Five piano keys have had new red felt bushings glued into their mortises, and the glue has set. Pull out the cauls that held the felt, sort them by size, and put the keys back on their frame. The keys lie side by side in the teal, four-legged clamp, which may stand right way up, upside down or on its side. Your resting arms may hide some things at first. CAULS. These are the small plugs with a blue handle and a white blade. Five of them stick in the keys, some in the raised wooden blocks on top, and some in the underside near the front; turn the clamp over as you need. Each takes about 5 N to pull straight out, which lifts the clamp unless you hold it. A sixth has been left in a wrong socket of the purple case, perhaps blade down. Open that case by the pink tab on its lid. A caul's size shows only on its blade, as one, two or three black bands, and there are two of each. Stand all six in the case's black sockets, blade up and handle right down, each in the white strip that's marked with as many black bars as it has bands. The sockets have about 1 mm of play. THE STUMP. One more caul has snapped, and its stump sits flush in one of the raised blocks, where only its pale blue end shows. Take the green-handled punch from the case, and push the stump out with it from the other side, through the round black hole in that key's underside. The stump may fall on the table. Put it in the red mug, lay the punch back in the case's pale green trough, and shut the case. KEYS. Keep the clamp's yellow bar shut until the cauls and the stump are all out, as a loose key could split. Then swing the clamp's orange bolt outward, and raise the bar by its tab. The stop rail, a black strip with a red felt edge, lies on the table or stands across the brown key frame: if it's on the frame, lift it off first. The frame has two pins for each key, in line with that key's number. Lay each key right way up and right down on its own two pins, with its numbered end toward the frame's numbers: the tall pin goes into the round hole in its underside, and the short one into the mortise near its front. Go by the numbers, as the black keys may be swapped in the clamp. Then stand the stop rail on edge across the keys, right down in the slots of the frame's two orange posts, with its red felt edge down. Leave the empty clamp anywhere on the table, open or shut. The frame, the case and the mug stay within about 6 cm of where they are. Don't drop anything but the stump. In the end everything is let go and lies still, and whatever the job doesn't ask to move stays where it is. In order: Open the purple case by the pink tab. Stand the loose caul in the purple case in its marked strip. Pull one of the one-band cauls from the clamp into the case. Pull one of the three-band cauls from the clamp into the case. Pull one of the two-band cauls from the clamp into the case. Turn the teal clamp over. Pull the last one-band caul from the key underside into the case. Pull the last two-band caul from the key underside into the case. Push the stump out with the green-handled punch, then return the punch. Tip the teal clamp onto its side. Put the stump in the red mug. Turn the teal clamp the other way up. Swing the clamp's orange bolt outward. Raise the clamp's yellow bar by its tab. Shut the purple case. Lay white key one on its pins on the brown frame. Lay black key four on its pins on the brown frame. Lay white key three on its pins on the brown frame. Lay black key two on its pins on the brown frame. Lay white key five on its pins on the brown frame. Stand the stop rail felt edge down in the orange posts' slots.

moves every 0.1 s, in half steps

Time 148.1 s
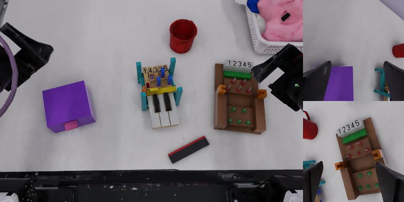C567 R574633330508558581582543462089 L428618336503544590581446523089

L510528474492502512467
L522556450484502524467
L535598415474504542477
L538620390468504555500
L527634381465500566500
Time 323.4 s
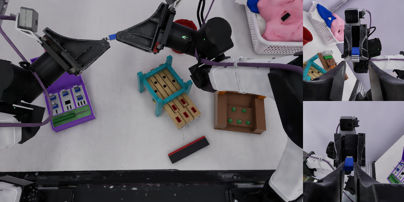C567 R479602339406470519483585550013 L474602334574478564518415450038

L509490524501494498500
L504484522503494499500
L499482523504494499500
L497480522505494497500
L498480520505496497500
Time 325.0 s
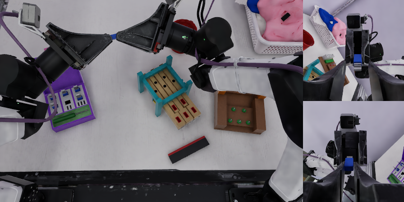C567 R479602339406470519483585550013 L475601337571477566519415450038

hold
hold
hold
L501498498500502500462
L501498498500502500462
L501498498500502500476
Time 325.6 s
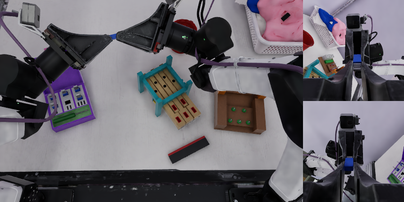C567 R479601339406470519483585550013 L475601337571477566519415450013

L501500498500500500488
L498500499500500500488
L498500499500500500488
R500498500500500500527
R500500500500500500527
R500500500500500500525
hold
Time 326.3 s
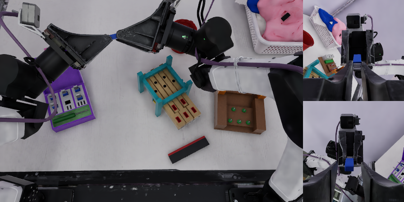C567 R479601339406470519483585550039 L475601337571477566519415450013

hold
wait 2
R514500502 L485500493
R529500509 L470500489
R541502511 L448500479
R552500514 L431504474
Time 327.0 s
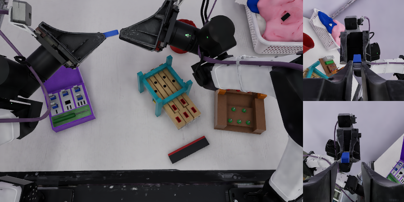C567 R481601340406471519483585550039 L471598336571475565519417448013

R571514499509502490493 L434538471479494521490
R585530483519504479493 L441570473460488540490
R616554465535510463494 L447602475440478563490
R640552456550514453500 L442632484423470579490
R653556452559514445500 L433658494409462589490
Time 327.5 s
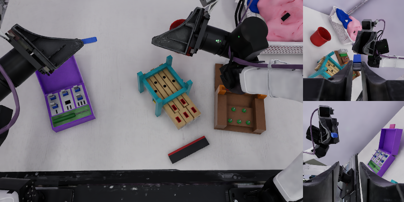C567 R499608341405481523498581559033 L461597331569491572537419455013

R653570452560514441500 L417682491399454601490
R652590451557512438500 L402692478394450611490
R648608448551512436500 L392692462393450620490
R649614446547512435500 L392690450390452623490
R648616441547510435500 L384690441393452622490
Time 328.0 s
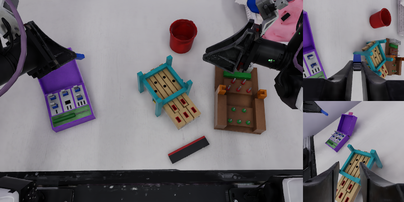C567 R534618338408506539538541583033 L450618335532559574583444508013

R646618436545510437500 L386680437406456607490
R645622432542508438500 L389656438422462597490
R617620434534504450500 L411626451446472571490
R585614434527498460500 L435604465466482550490
R541602442518492476500 L455588476482488530490
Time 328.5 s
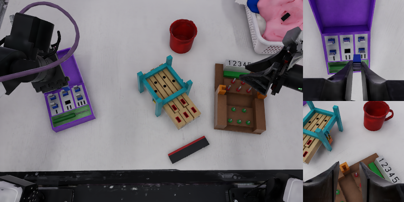C567 R560635334419525554556504583033 L437642329490587548593492535013

R500592452507488492500 L470592476488490519490
R485566462501488503500 L480578477490494513490
R486536472500492506500 L484554483491494510490
R489510482503494505500 L489532488493496508490
R488502484502494507500 L488528484493496508490
